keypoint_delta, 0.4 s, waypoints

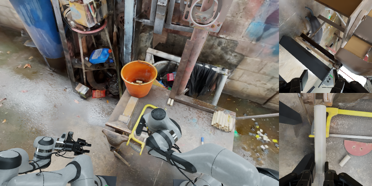R 97 1025 360, -2 100 3, 33 -2 94, 21. L -343 1235 353, 94 34 -2, 30 -79 53, 55. Camera 1262, 2 82 57, 100 -2 0

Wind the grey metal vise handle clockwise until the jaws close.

R392518533511499514497501474 L556633505498498510518450470
